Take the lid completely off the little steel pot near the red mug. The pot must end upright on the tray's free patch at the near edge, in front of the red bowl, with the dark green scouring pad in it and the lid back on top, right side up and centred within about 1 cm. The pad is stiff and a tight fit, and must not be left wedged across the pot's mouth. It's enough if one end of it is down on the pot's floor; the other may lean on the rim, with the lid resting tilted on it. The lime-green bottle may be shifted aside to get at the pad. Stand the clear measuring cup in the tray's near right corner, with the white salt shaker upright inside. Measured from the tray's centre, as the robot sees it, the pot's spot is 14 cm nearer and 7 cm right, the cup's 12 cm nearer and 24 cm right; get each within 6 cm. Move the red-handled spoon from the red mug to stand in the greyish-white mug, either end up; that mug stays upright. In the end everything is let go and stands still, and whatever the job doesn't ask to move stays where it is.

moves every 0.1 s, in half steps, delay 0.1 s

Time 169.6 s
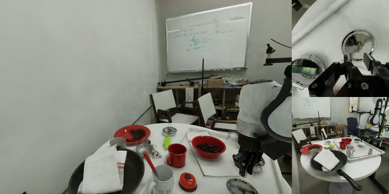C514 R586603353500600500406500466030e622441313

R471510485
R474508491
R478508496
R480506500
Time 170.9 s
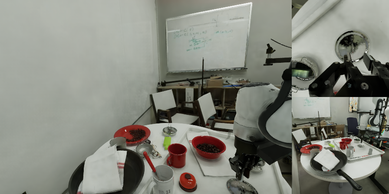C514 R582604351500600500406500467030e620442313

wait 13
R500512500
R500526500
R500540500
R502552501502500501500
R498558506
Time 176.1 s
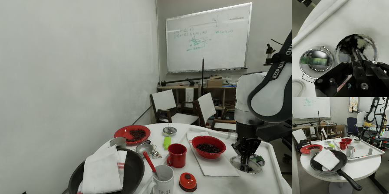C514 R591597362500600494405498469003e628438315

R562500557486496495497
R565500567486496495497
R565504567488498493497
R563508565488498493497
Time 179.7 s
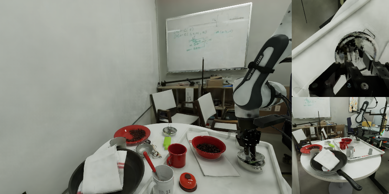C514 R612604382505598479405497467029e631446331

hold
hold
hold
hold
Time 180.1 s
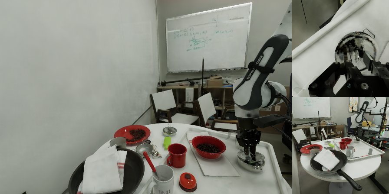C514 R612604382505598479405498468030e631446331

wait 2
R500482497
R501466496
R501430496
R502400494
R504376491
R507364488
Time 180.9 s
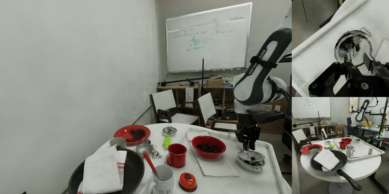C514 R611598383504598480405497468030e634443328

R509382484
R510404483
R510440483
R510468483
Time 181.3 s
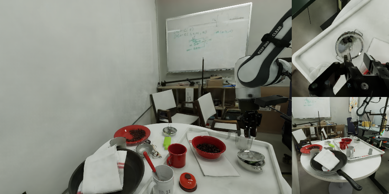C514 R610582383503598480405497469030e640435319

R510486487
R508494489
R509494492
R508494493
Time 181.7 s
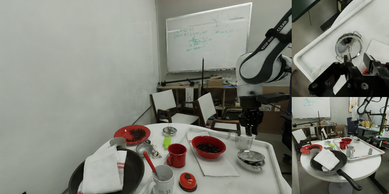C514 R611580382503598480405497469030e642434317

R506494495
R502494497
R500494500
R499494502
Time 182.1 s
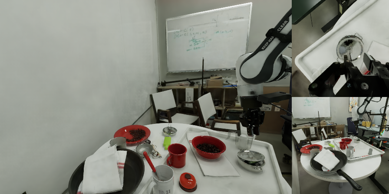C514 R612580381505598479405497468030e642434316

R499496502
hold
hold
hold
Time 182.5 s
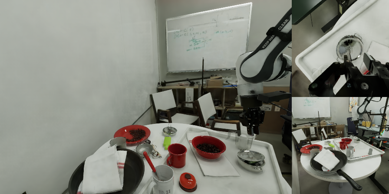C514 R612579381504598479405497468030e642433316

hold
hold
hold
hold
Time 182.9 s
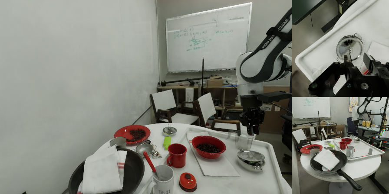C514 R612579381504598479405497468030e642433316

hold
hold
hold
hold
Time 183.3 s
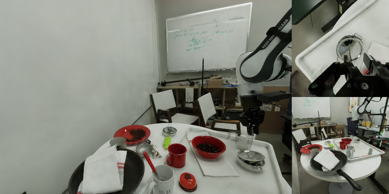C514 R612579381504598479405497468030e642433316

hold
hold
hold
hold
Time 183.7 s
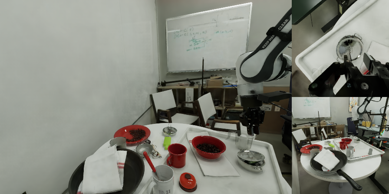C514 R612579381504598479405497468030e642433316

done
